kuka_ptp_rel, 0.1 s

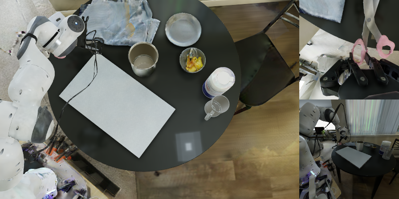R joints 6 41 24 -93 26 132 -121, 591 401 115, -18 53 -83, -80 -57 -19, 39. Camera 455 -314 1327, 15 12 -98, 63 -78 0

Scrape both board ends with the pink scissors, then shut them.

PTP_REL {A1 -0.33, A2 -3.70, A3 0.98, A4 -5.85, A5 4.58, A6 4.63, A7 2.45}
GRIP(0.5)
